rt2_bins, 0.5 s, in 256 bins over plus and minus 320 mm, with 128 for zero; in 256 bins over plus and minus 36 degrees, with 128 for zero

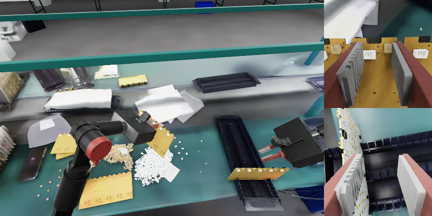R 394 -378 154, 4 57 -82, 99 -16 -6, 28. L 509 41 196, 57 -55 -61, -70 -71 -1, 22. Base. Head 0 45. Camera 108 2 685, 71 0 -70, 0 -100 0

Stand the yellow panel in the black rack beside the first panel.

0 167 192 136 159 189 58 154 128 128 128 128 128 128 255 128 128 128 128 128
